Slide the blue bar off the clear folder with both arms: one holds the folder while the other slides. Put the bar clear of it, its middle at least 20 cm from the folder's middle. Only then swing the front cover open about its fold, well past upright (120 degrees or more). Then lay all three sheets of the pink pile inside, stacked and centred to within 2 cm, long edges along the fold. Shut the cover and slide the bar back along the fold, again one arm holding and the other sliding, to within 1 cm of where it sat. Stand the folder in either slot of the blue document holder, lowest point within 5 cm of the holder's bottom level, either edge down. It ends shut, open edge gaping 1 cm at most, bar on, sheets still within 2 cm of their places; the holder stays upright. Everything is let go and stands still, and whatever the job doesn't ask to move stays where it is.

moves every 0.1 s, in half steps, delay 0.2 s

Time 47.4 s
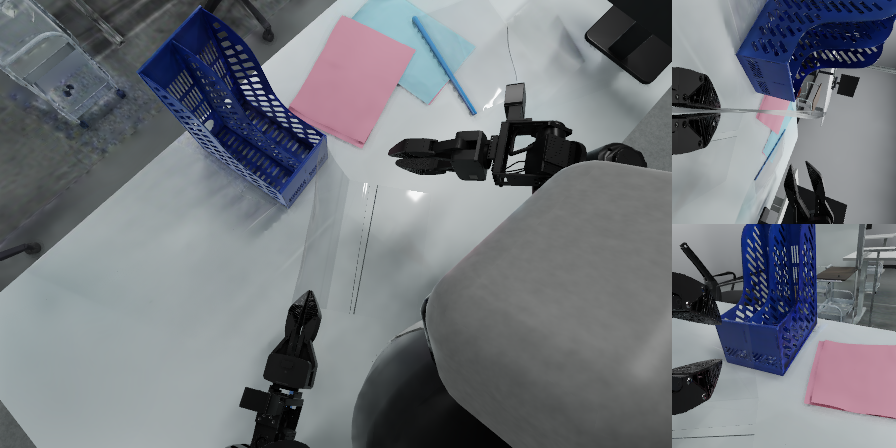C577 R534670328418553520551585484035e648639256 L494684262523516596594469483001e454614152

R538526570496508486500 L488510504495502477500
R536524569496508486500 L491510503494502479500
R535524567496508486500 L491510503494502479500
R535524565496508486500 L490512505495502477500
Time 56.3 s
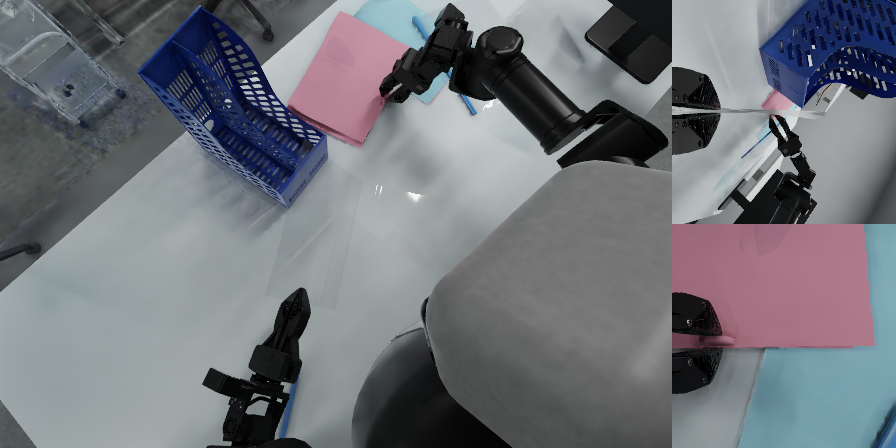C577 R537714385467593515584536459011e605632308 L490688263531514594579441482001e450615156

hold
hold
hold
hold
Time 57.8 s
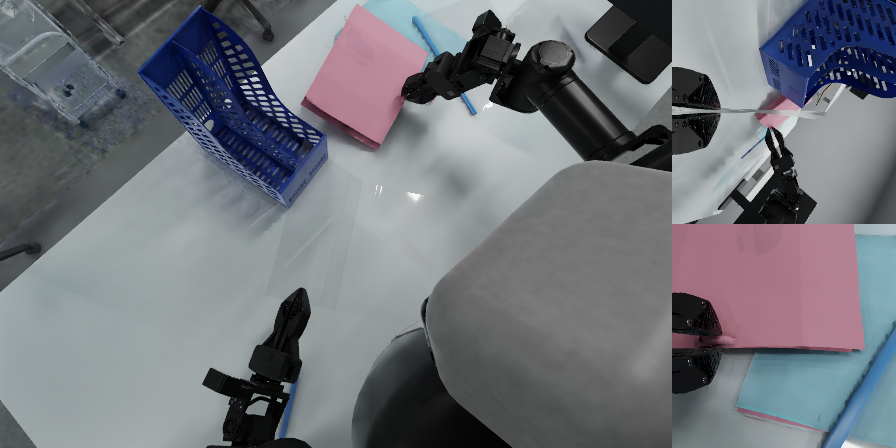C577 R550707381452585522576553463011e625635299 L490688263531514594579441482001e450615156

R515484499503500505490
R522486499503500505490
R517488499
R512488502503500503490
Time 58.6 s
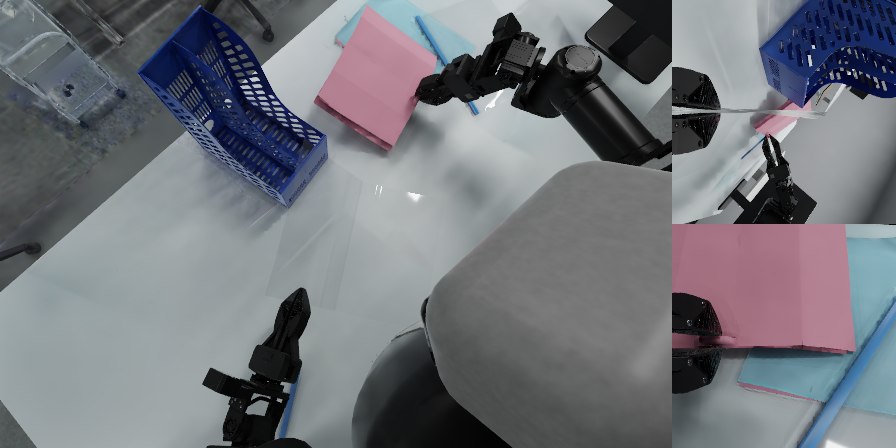C577 R556705380449583523574556463010e632634295 L490688263531514594579441482001e450615156

R506490502
R501492503
R499492504
R498490506
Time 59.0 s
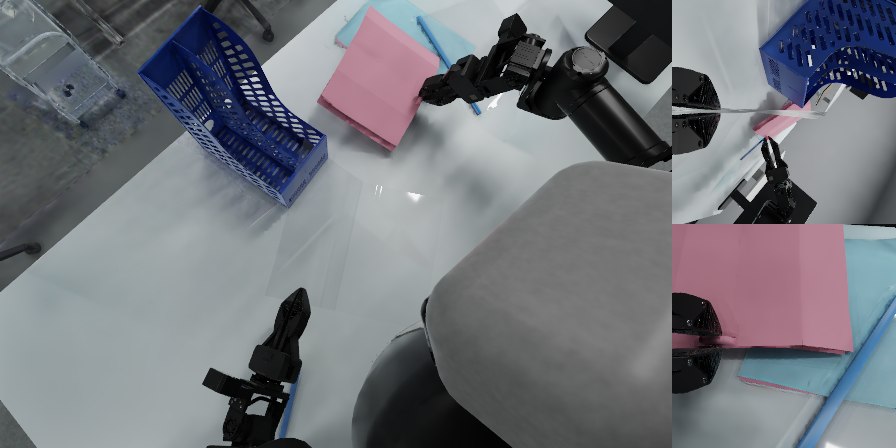C577 R557704379449583524574556463010e634634294 L490688263531514594579441482001e450615156

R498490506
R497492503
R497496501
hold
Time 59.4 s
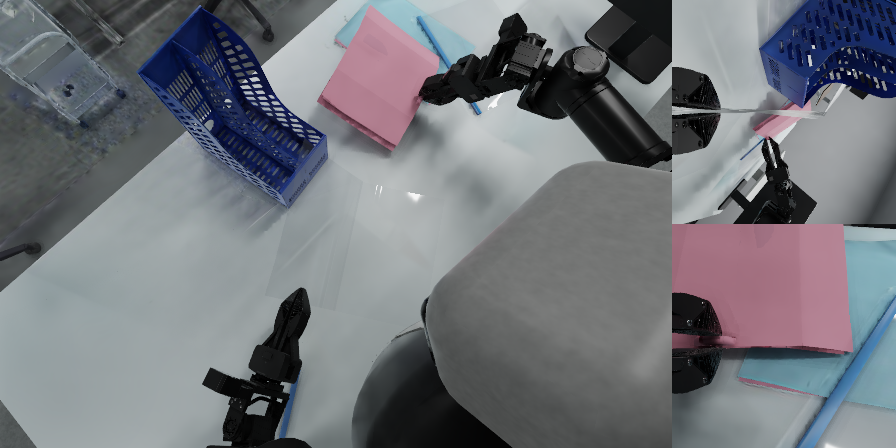C577 R557704380448582524574557464010e634634294 L490688263531514594579441482001e450615156

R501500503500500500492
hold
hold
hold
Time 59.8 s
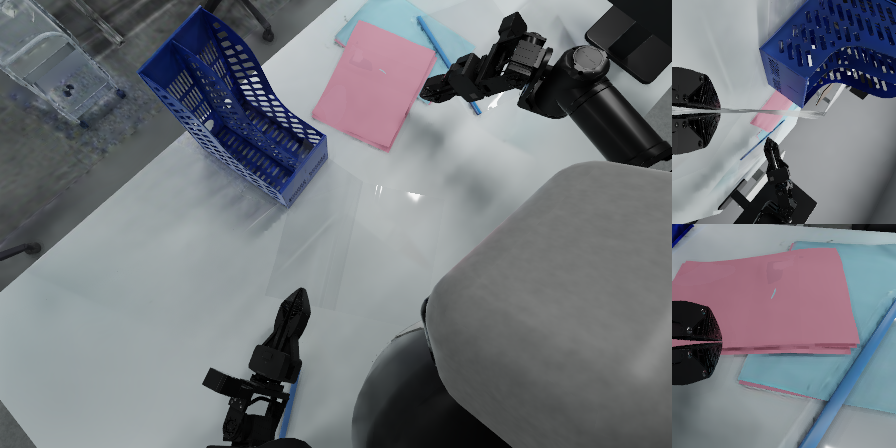C577 R557703380448582524574557464000e634634294 L490688263531514594579441482001e450615156

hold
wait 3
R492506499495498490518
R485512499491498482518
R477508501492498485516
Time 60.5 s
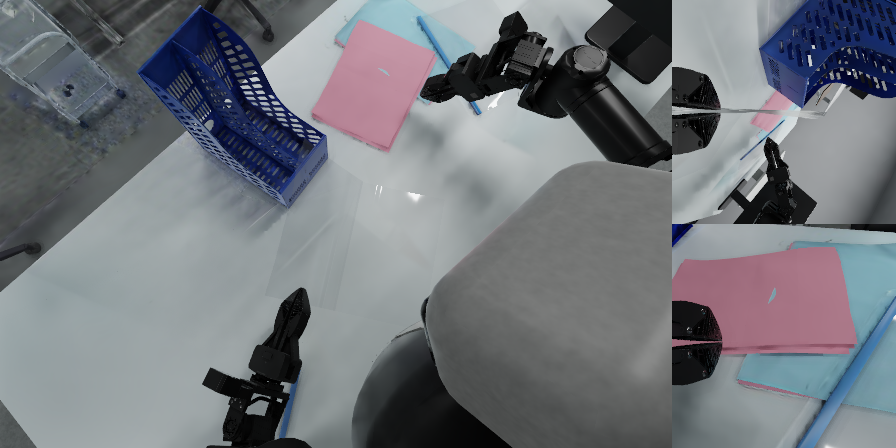C577 R558704380451584523576554463002e632634295 L490688263531514594579441482001e450615156

R485504501497498491506
R491504501497498491520
R491506501495500490519
R487506502493500489515
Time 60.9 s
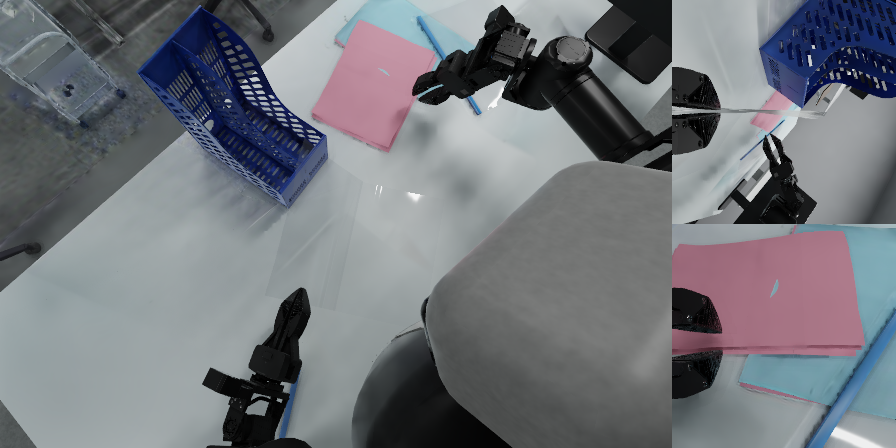C577 R555706380459589518581545462025e626633300 L490688263531514594579441482001e450615156

R487508500493498489506
R489506501496498488500
R492504499496498492500
R492502499
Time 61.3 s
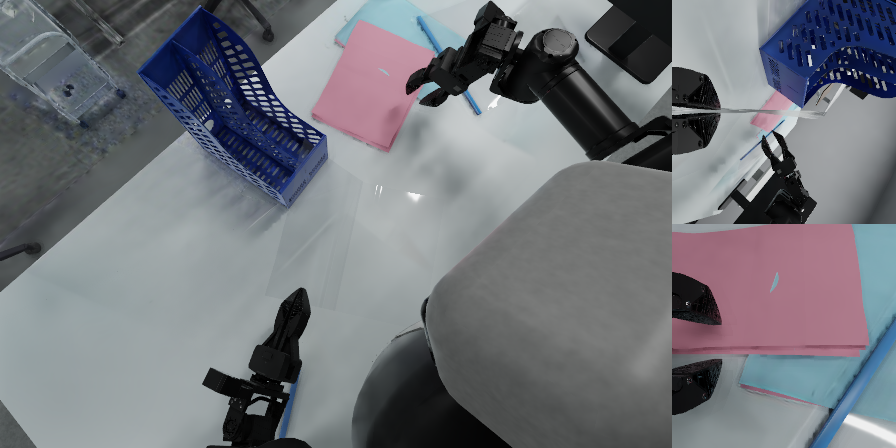C577 R553707380466593515584537461035e623633302 L490688263531514594579441482001e450615156

hold
hold
hold
hold
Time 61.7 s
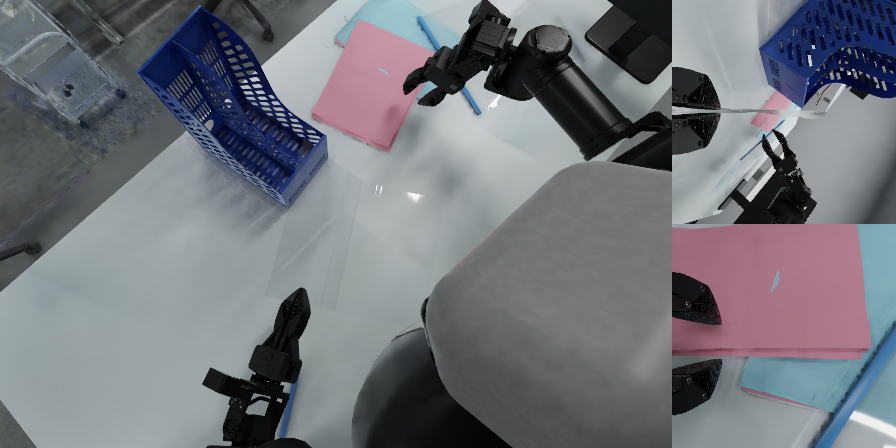C577 R552707380466593514585536461035e621633303 L490688263531514594579441482001e450615156

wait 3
R500504500
R497508501
R497508501
R496508501
R496510501
R496506501
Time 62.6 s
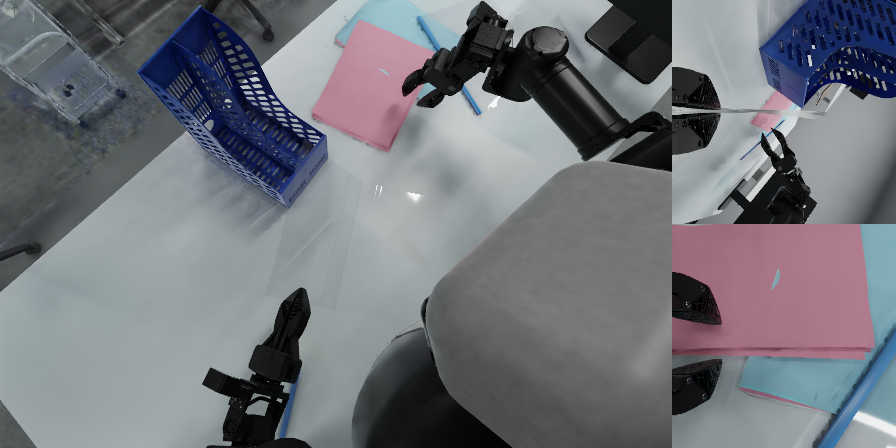C577 R552709380467593514585536461035e620633303 L490688263531514594579441482001e450615156

R498506499
R499508502
R500508500
R498508499
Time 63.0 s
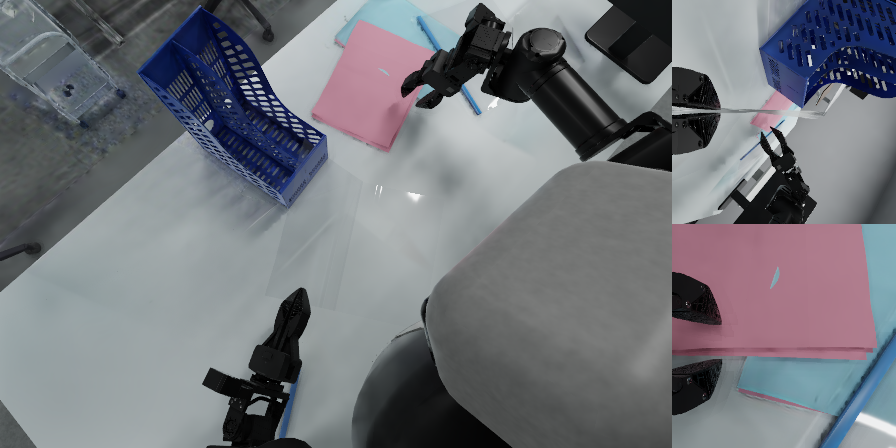C577 R552710380467593514585536461035e619633304 L490688263531514594579441482001e450615156

R497510501
R498508499
R500508500
R500510500
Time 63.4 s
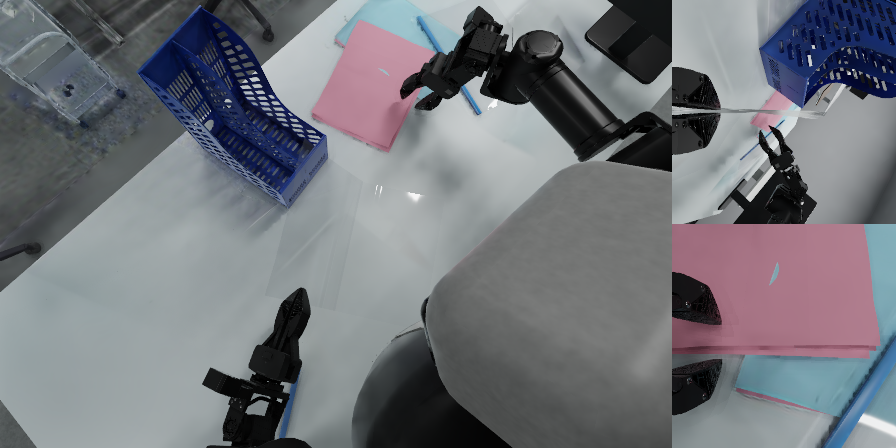C577 R552712380467593513585536461035e619633304 L490688263531514594579441482001e450615156

R500508500
R500508500
R500500500
R500500500
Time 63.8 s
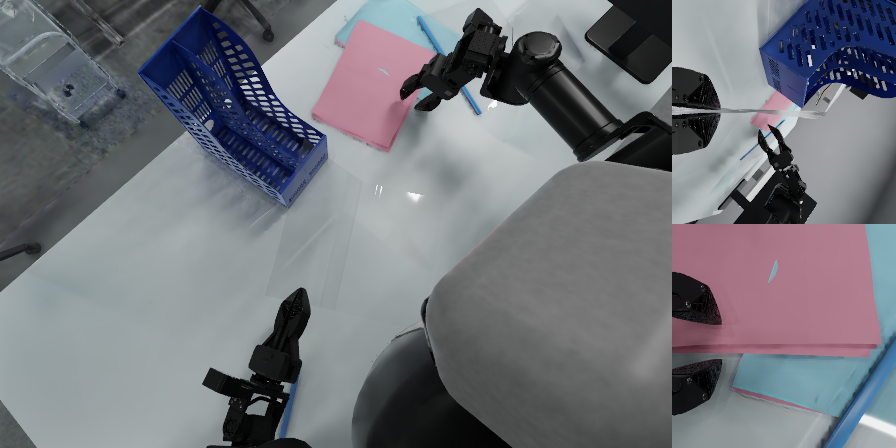C577 R551713381466593514585537461035e618633304 L490688263531514594579441482001e450615156

hold
hold
hold
hold
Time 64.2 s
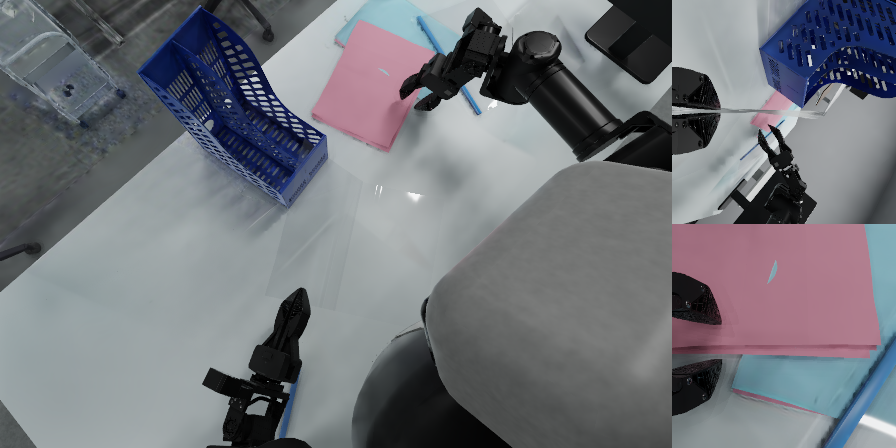C577 R551713381466593514585536461035e618633304 L490688263531514594579441482001e450615156

R501502498500500500496
R501504498
R500508500500500500492
R501508498500500500493
R503508497500500500491
R504508495500500500493
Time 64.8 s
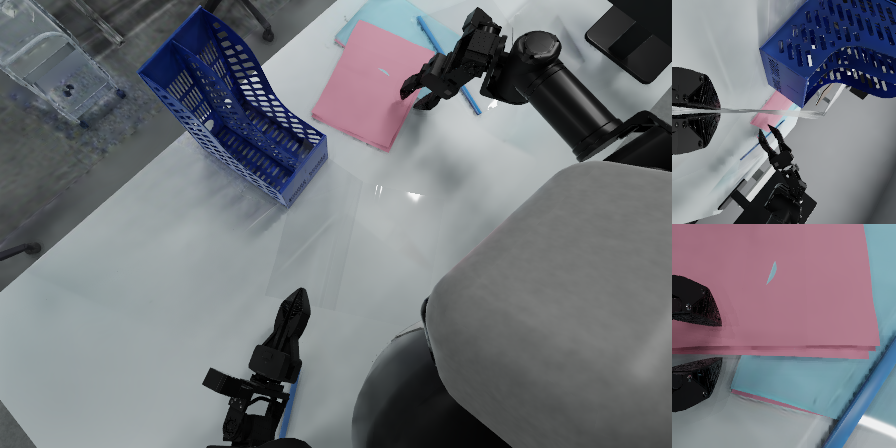C577 R551713381466593514585537461029e618633304 L490688263531514594579441482001e450615156

R504508495500500500491
R504508495498500499493
R504508495498500499491
R504508495498500499493
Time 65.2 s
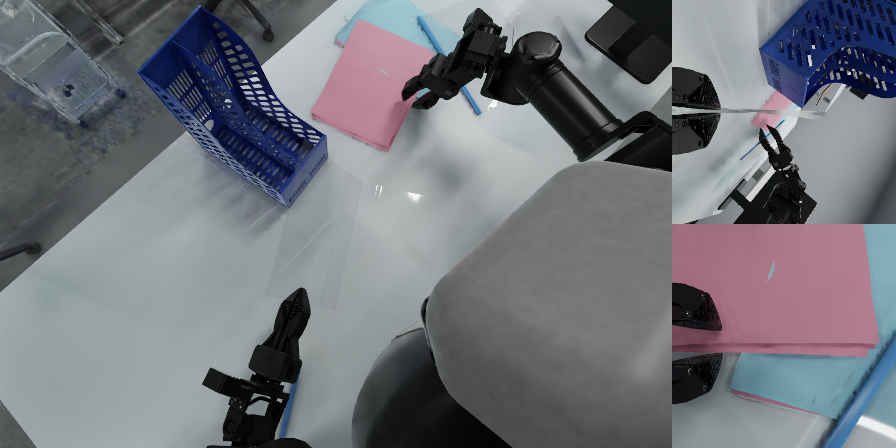C577 R552714381466593514585537462020e618633304 L490688263531514594579441482001e450615156

R504508495500500500491
R504506495500500500494
R504506495
R502506494
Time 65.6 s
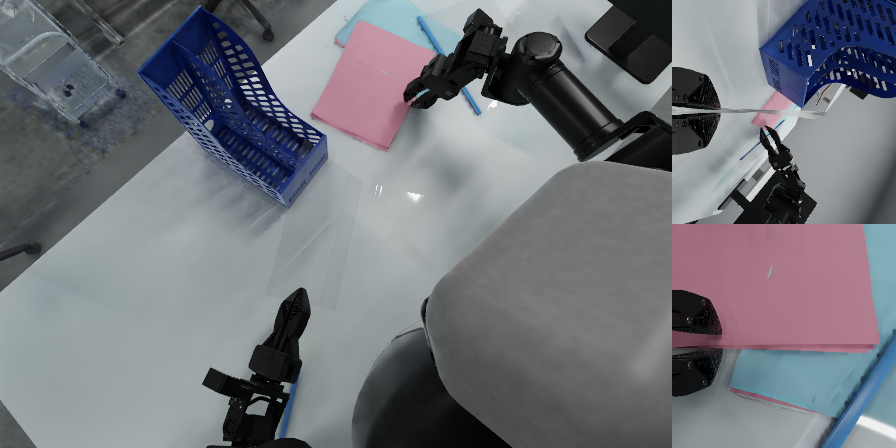C577 R552714381466593514584537462012e618633304 L490688263531514594579441482001e450615156

R502506494
R504504495
R504504495498500499488
R504502495498500499488
R504502495498500499489
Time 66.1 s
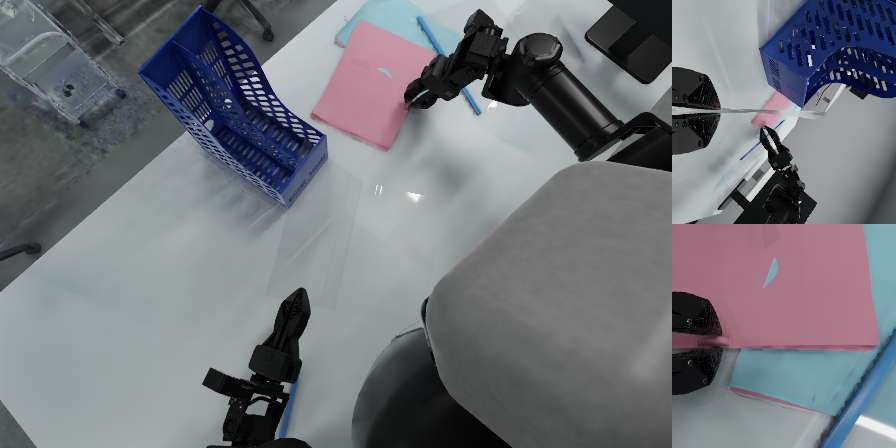C577 R552714381466593515584537461011e619633304 L490688263531514594579441482001e450615156

R503502497498500499490
R503502497499500497490
R503502497
hold
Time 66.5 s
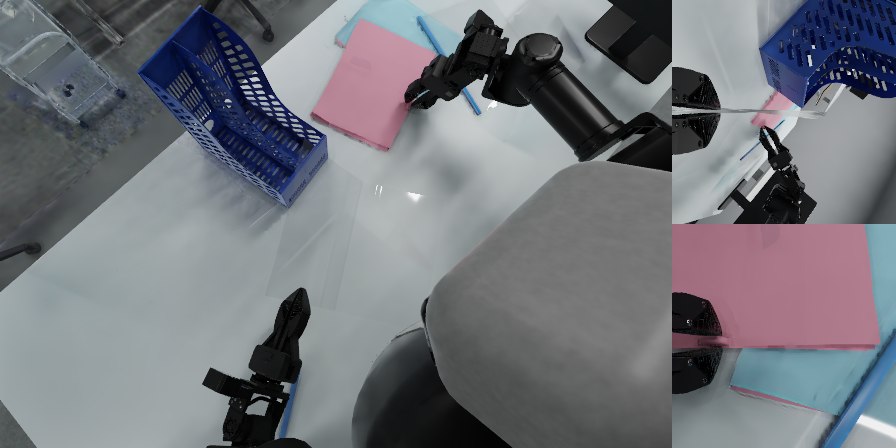C577 R552714380466593514584537461011e619633303 L490688263531514594579441482001e450615156

hold
R501504498
R500500500
hold
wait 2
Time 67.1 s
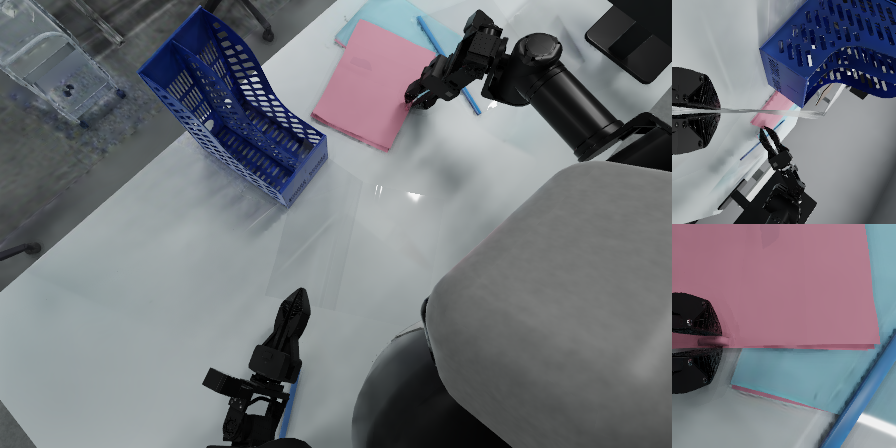C577 R552714380466593514585536461011e619633303 L490688263531514594579441482001e450615156

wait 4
R499488496502500507490
R498478493506500513490
R503470492508500515490
R504464493508502515490
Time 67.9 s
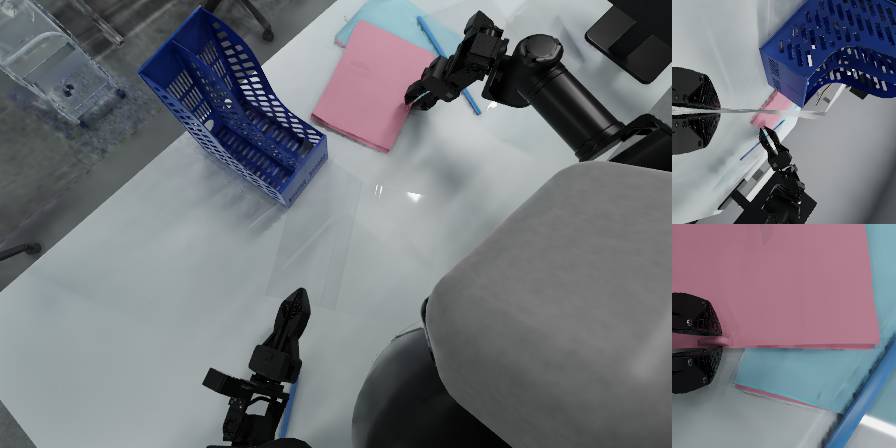C577 R552713379463592515584539462011e621634302 L490688263531514594579441482001e450615156

R514464490508502513490
R522466484508500513490
R522474486507500511490
R517482493504500508490
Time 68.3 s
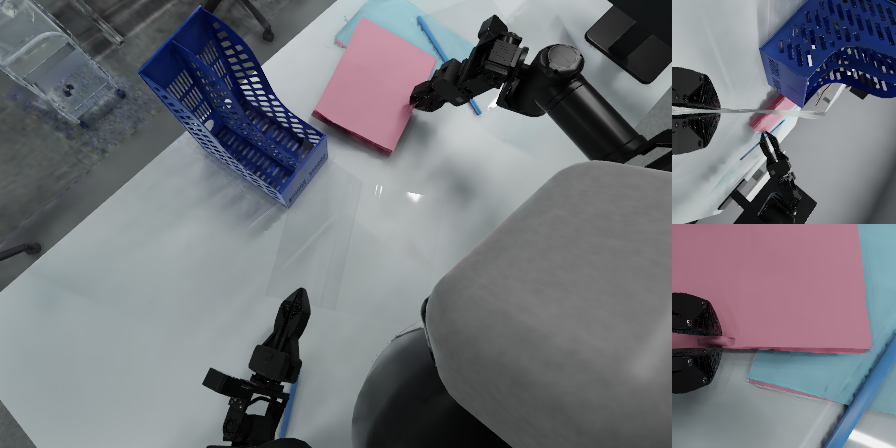C577 R554708376455587519579548463011e629635296 L490688263531514594579441482001e450615156

R508484496503500505490
R506484500504500506490
R504482499504500506490
R509484499503502505490
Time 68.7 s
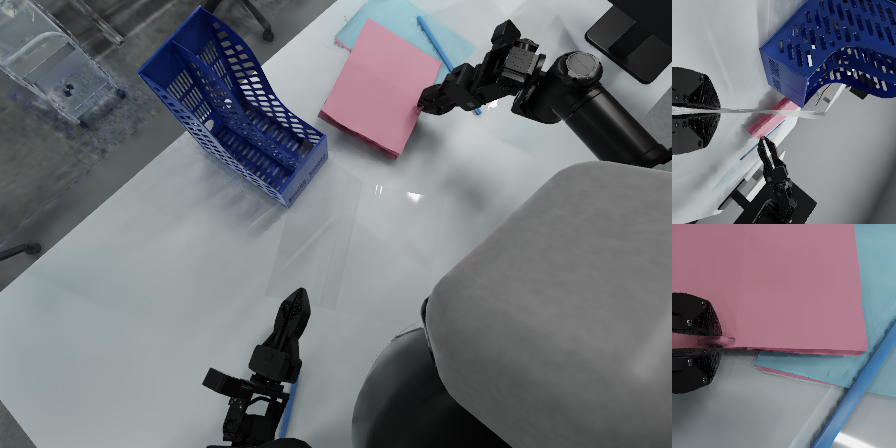C577 R557706373452586520578552464010e634635293 L490688263531514594579441482001e450615156

R506484500503502505490
R503486503
R500488506
R497488508
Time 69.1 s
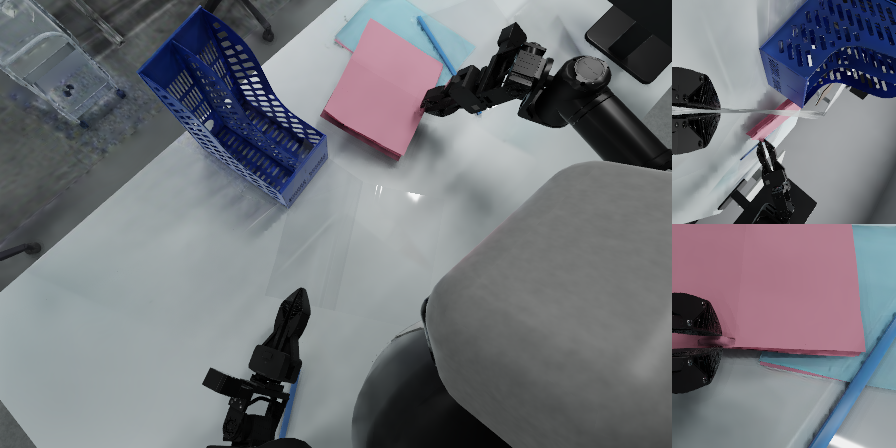C577 R559705372451585520577553464010e637634291 L490688263531514594579441482001e450615156

R497488508
R497488508
R497490508
R500492506
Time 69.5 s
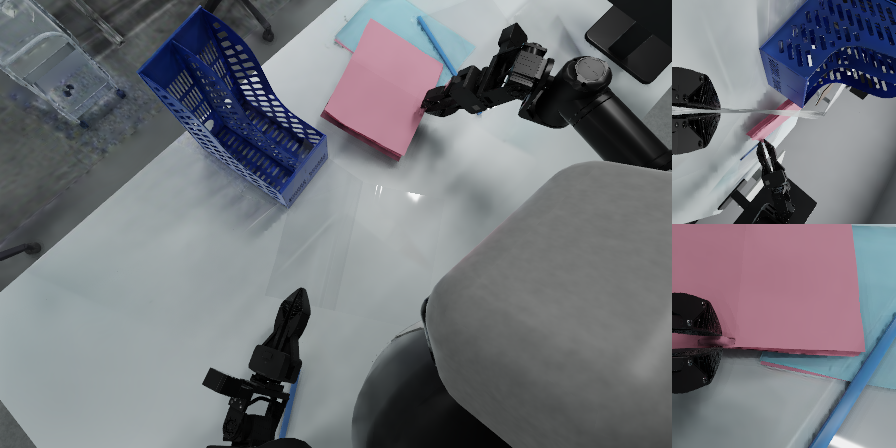C577 R559705372451584521577553464010e637634291 L490688263531514594579441482001e450615156

R499494504
R499496502
hold
hold
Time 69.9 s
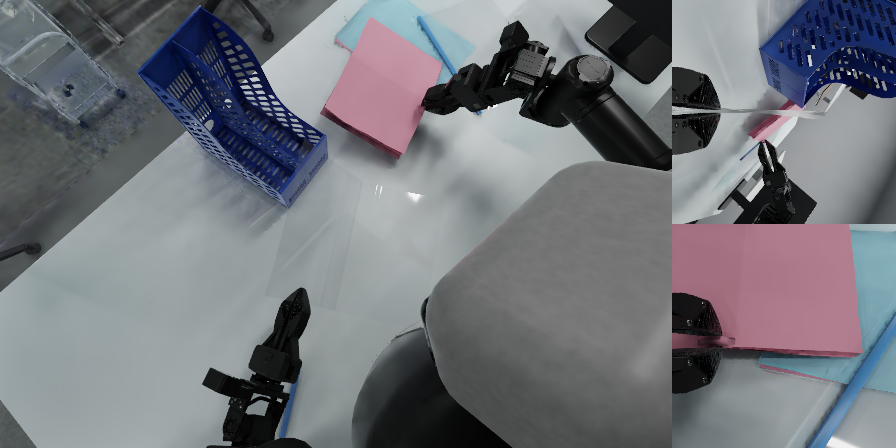C577 R559704373450584521576554464010e637634291 L490688263531514594579441482001e450615156

hold
R499488496504500499490
R500474494507500498490
R499470489509498499490
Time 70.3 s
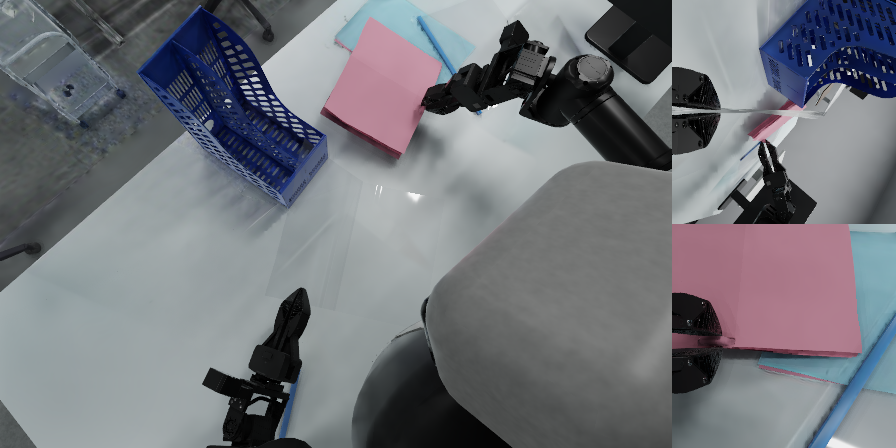C577 R558703373450584523576555465010e638634290 L490688263531514594579441482001e450615156

R501470490509498499490
R502470488508500496490
R502470488508500496490
R499482491
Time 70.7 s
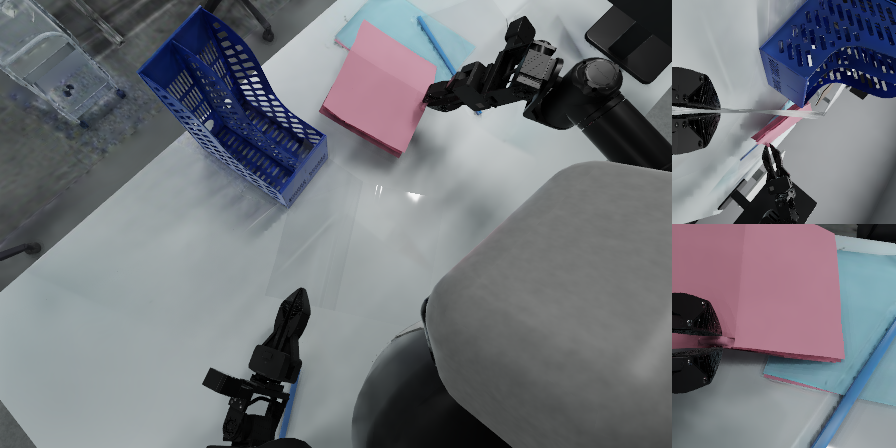C577 R558696372451583527577556468010e641634287 L490688263531514594579441482001e450615156

R503498497
R503504499
R503502499
R503502499
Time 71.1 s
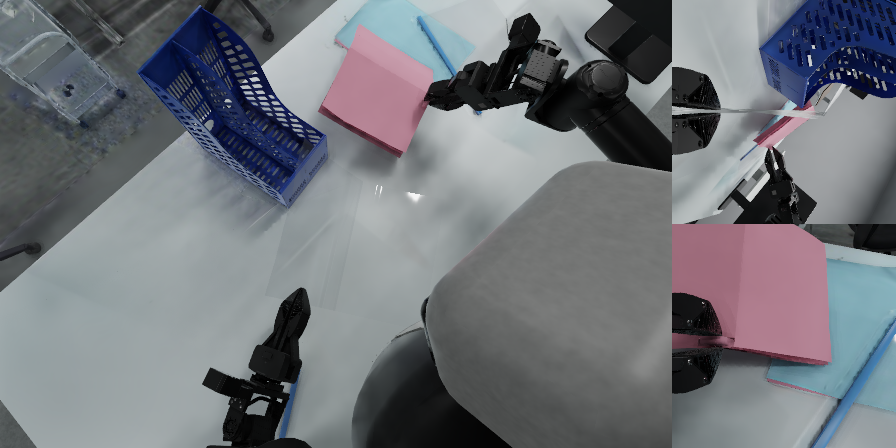C577 R558694371451582529577556470010e643633285 L490688263531514594579441482001e450615156

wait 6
R518502485499498502490
R536502468499494504490
R548506459499494504490
R546506458499494502490
R542508451499494502490
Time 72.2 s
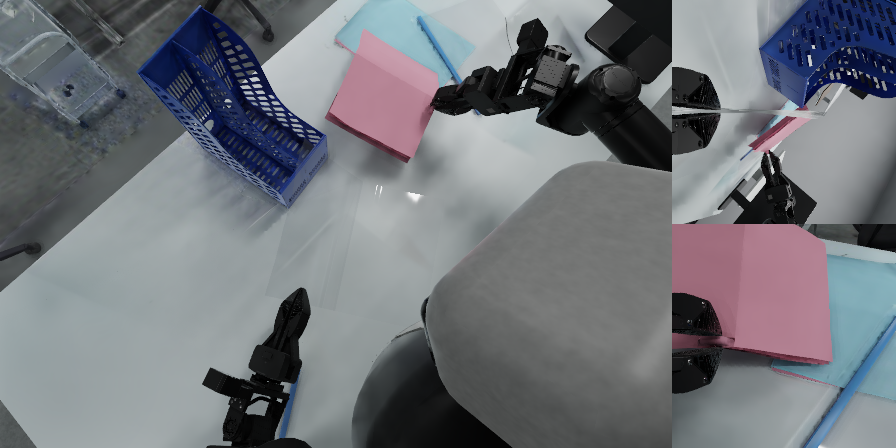C577 R564694366449582527577557472010e648631282 L490688263531514594579441482001e450615156

R537506447499492504490
R532510437497490503490
R531512434497490503490
R524512428497490503490
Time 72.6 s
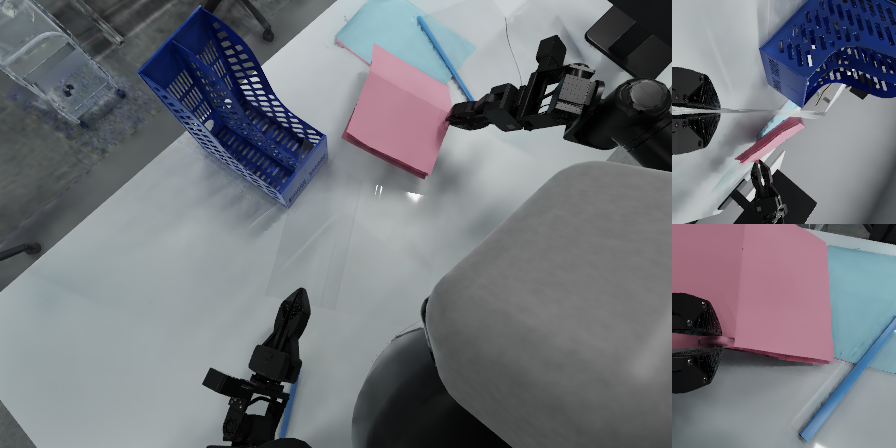C577 R572695354446581523577559476010e657626273 L490688263531514594579441482001e450615156

R525514426497490503490
R515510450497494501490
R514510452497494501490e510496465
R514508439499492504490
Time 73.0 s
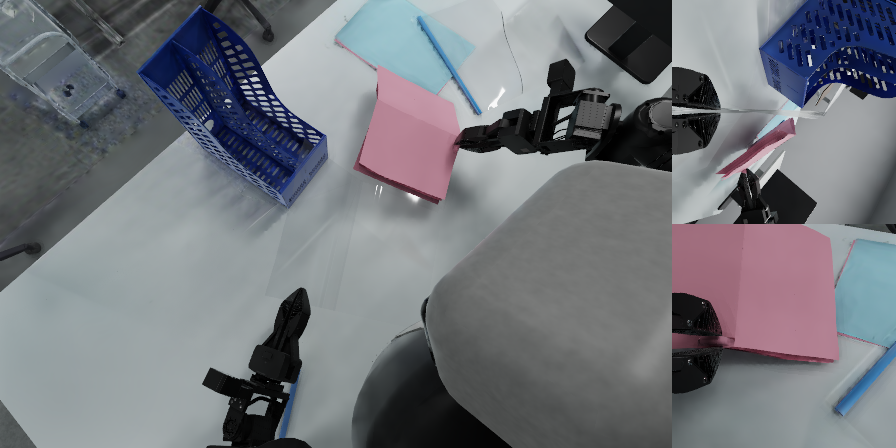C577 R575697343443580519578560480010e661623267 L490688263531514594579441482001e450615156

R512508451497496503490
R510508451497496501490
R508506439499494504490
R506508445497496503490
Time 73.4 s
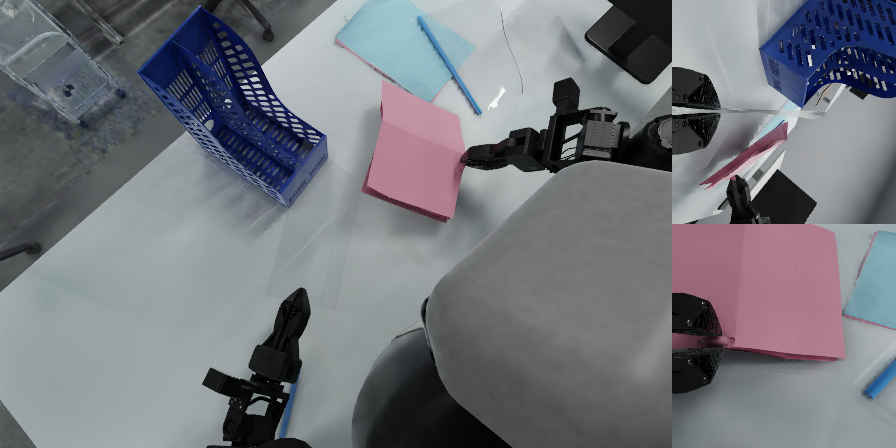C577 R578698334442579517578561482010e663622260 L490688263531514594579441482001e450615156

R503506446497498501490
R498504436
R498506442497498501490
R496504442
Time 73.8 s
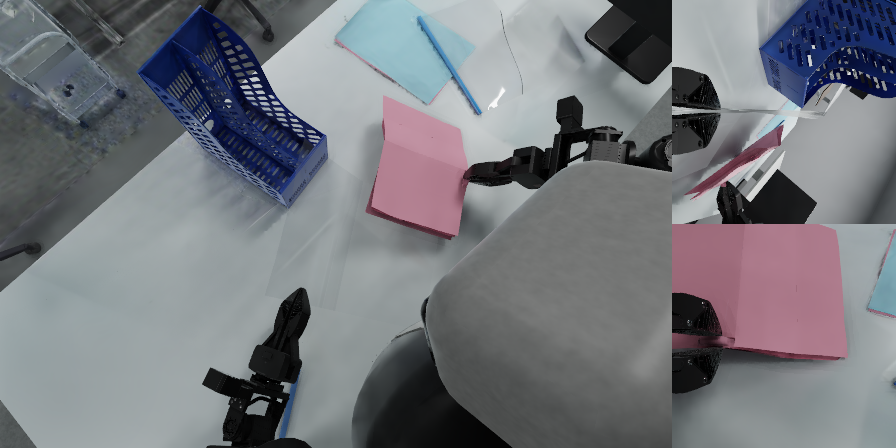C577 R579700320440579514577561484010e664620250 L490688263531514594579441482001e450615156

R494502437
R491502440
R492502442
R492502436
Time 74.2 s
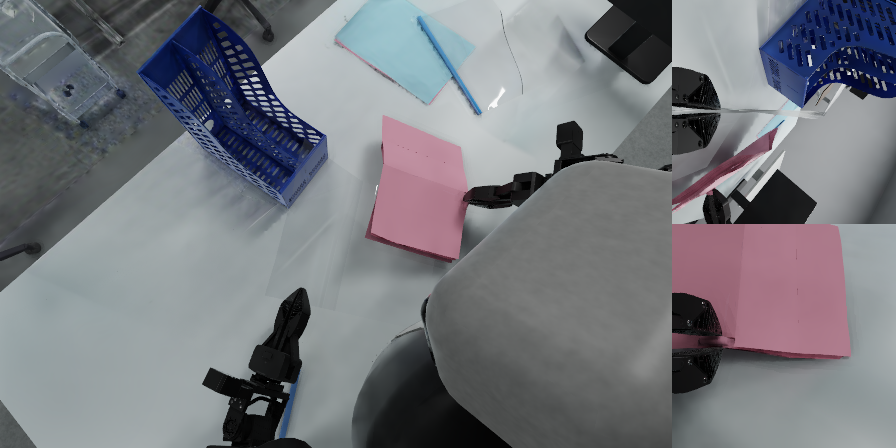C577 R578701309440579513578561484010e664619239 L490688263531514594579441482001e450615156

R491504438
R493502441
R493502434497500501490
R493502441
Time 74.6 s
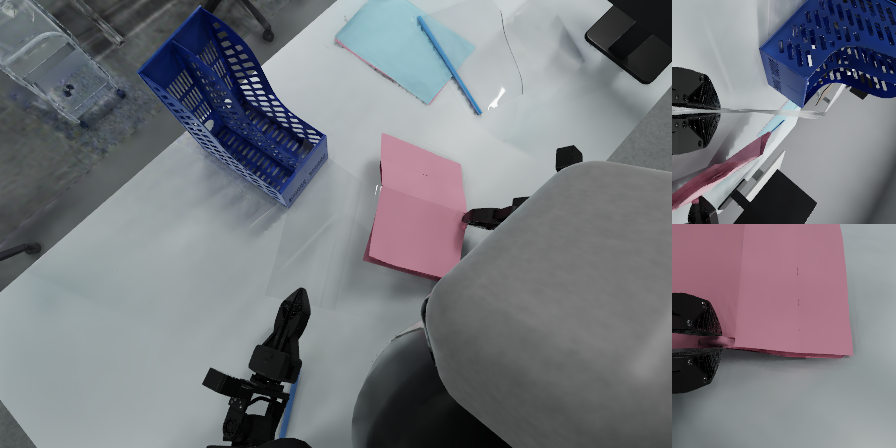C577 R577702300440579514578561484010e662617231 L490688263531514594579441482001e450615156

R491504438
R490504429
R490502435
R489504439
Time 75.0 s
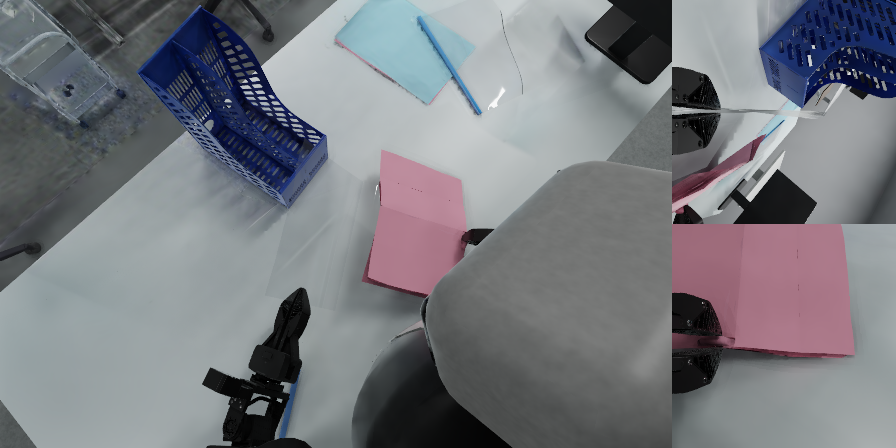C577 R576703287440579513578561484010e660613221 L490688263531514594579441482001e450615156

R486506434496500499490
R486504449
R482510471497500491490e478512478
R479520482496500482490e472532484
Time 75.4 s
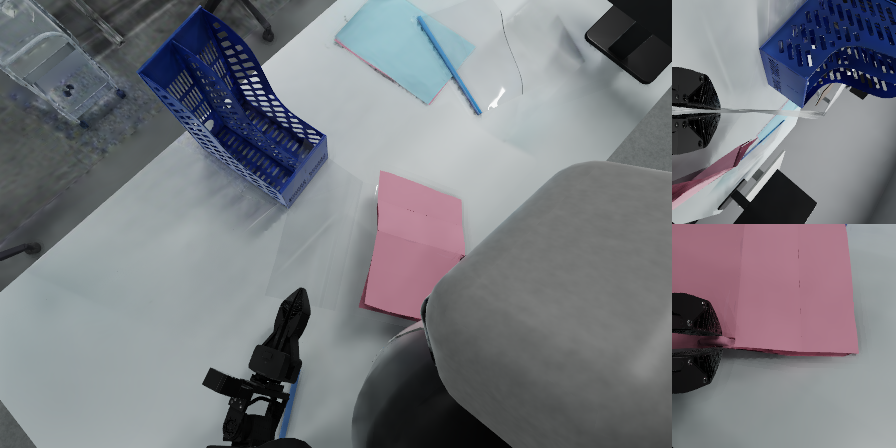C577 R574704276441580511578560483010e657611213 L490688263531514594579441482001e450615156

R463520490494500481490
R464518501496500482490
R466512506498500487490
R472510503498500489490
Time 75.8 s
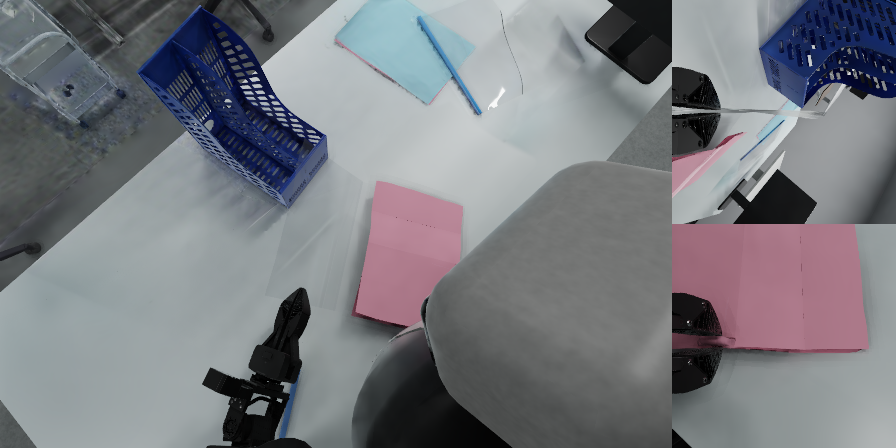C577 R571709274455589509587546481010e652617212 L490688263531514594579441482001e450615156

R478510503497500491490
R478508503498500493490
R485508501e496518518
R487508500497500495490e500516519
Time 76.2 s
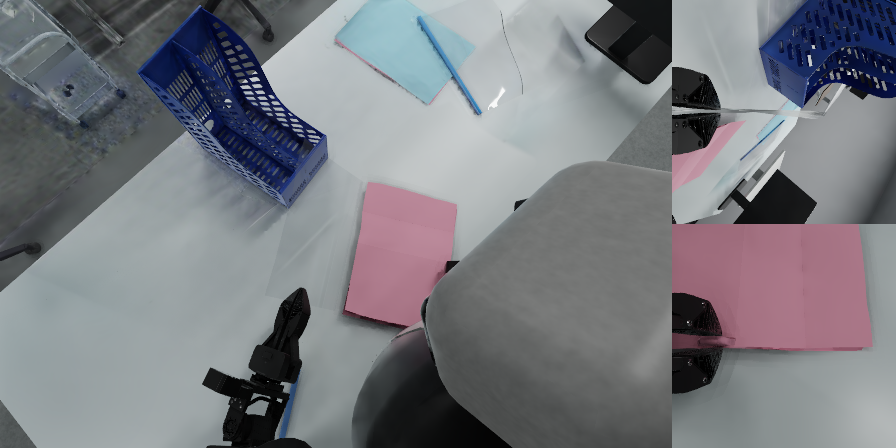C577 R568711275463593507590538481010e648624214 L490688263531514594579441482001e450615156

R490510499496498492490
R485508501
R485510501499500496490
R492508497
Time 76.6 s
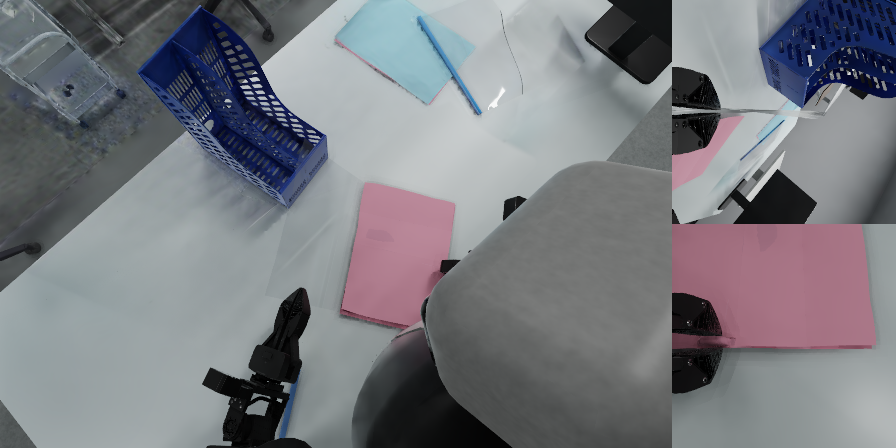C577 R566712275466594506592534480010e647627216 L490688263531514594579441482001e450615156

R491502497
Re506500508
Re506500508
R497502497
